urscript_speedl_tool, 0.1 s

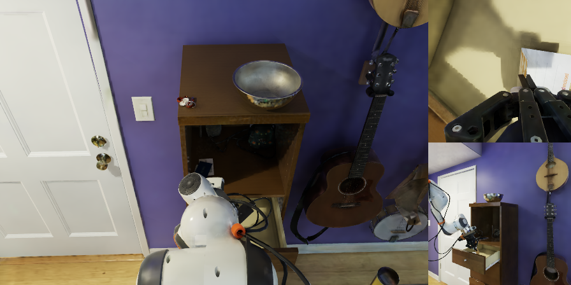R 54 1023 704, 35 90 26, -73 43 -53, 1. Camera 1199, 0 68 74, 100 0 0

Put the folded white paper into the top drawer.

speedl(in_tool([-0.001, 0.031, 0.045, 0.00, 0.00, 0.00]), a=5)
rq_move(255)
